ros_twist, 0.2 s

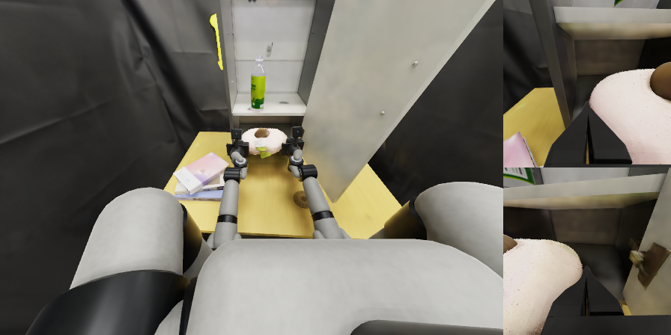R 668 -106 206, 98 18 -1, 18 -98 1, 0. L 661 118 201, 100 -9 -2, -9 -100 -2, 0. Base. Camera 63 61 597, 71 1 -70, 0 -100 -1

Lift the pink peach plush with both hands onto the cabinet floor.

right_twist: {linear: {x: 0.116, y: -0.006, z: -0.013}, angular: {x: 0.02, y: 0.02, z: 0.00}}
right_gripper: {position: 0.000}
left_twist: {linear: {x: 0.115, y: -0.006, z: -0.022}, angular: {x: -0.02, y: 0.03, z: 0.00}}
left_gripper: {position: 0.000}
cmd_vel: {linear: {x: 0.000, y: 0.000}, angular: {z: 0.00}}
